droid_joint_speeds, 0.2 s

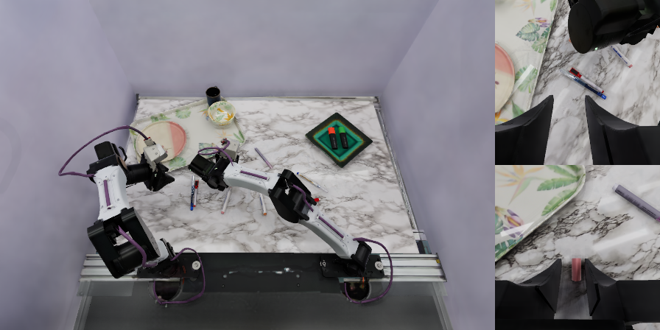R joints 60 151 128 -47 57 67, 383 110 19, 81 -27 -52, -31 -95 1, 32. L joints 29 76 56 -58 59 76, 270 309 160, 50 -70 -50, -81 -59 1, 42. Camera -160 54 966, 50 -1 -87, 0 -100 1

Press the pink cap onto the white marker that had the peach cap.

[0.00, 0.02, 0.05, -0.05, 0.02, 0.00, 0.62, 0.00, 0.00, 0.00, 0.00, 0.00, 0.00, 0.48]
